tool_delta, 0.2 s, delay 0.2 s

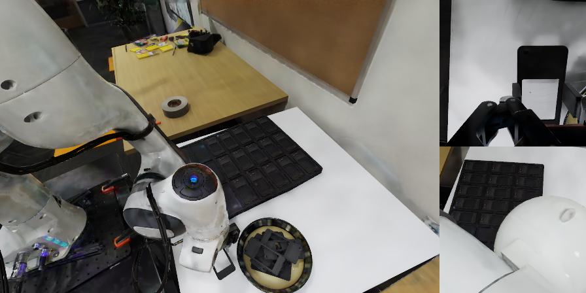R -68 613 193, -1 100 0, 87 1 49, 51. Camera 696, -7 71 70, 100 10 0

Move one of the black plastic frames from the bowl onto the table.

R510457529499500504484
